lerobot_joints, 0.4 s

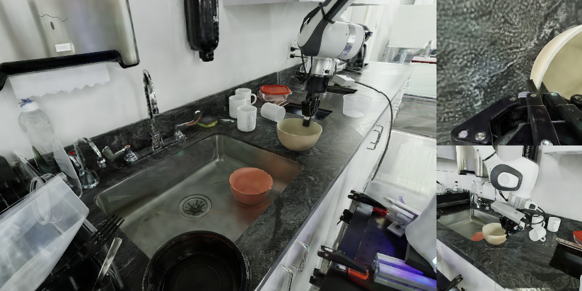R joints -25 5 -7 -136 16 133 -45, 416 -221 215, 0 21 -98, 2 98 21, 4. Camera 152 579 570, 57 -66 -49, -76 -64 -3
{"j1.pos": -24.7, "j2.pos": 5.1, "j3.pos": -7.1, "j4.pos": -136.3, "j5.pos": 16.0, "j6.pos": 133.5, "j7.pos": -44.6, "grip.pos": 4}

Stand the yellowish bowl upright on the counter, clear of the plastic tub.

{"j1.pos": -24.3, "j2.pos": 5.3, "j3.pos": -7.4, "j4.pos": -136.6, "j5.pos": 16.2, "j6.pos": 134.5, "j7.pos": -44.5, "grip.pos": 0}
